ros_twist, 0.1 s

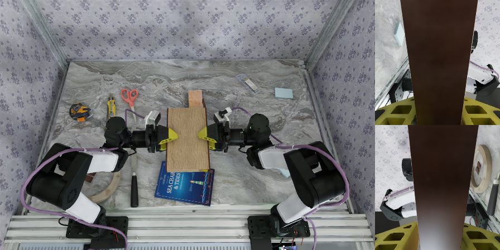R 245 -43 199, -1 100 -1, -2 -1 -100, 30. L 244 44 196, 2 -100 -1, 4 -1 100, 22. Camera -144 3 971, 49 0 -87, 0 -100 0

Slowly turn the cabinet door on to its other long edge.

right_twist: {linear: {x: 0.000, y: 0.001, z: -0.009}, angular: {x: -0.01, y: 0.06, z: -0.02}}
right_gripper: {position: 0.060}
left_twist: {linear: {x: 0.001, y: 0.001, z: 0.012}, angular: {x: -0.03, y: -0.05, z: 0.02}}
left_gripper: {position: 0.000}
